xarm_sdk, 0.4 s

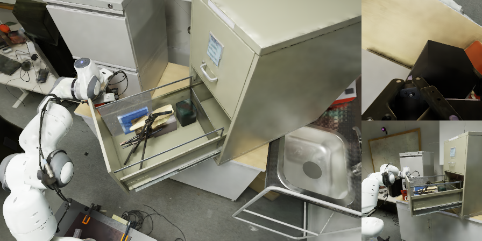R 713 232 160, 18 4 -98, -52 85 -6, 59. Camera 168 -448 1099, 51 22 -83, 39 -92 -1
arm.set_servo_cartesian([713.4, 231.8, 160.4, -176.4, 10.3, -147.9])
arm.set_gripper_position(556)

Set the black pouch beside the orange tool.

arm.set_servo_cartesian([713.5, 230.3, 99.9, -177.2, 9.9, -148.2])
arm.set_gripper_position(191)
